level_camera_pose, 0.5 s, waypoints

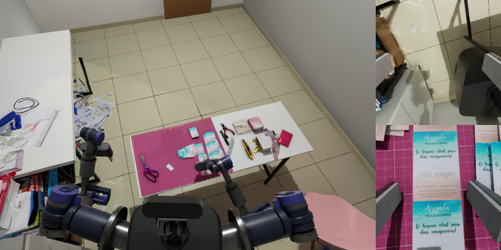R 105 1358 609, -11 86 50, 97 -1 23, 63. L -516 1256 582, -2 100 -1, 100 2 -1, 90. Camera 1381, 0 83 55, 100 0 0
R526840402489586550597499523063 L371814395498600499600502499090

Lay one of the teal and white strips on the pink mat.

R527841402488586549597499524062
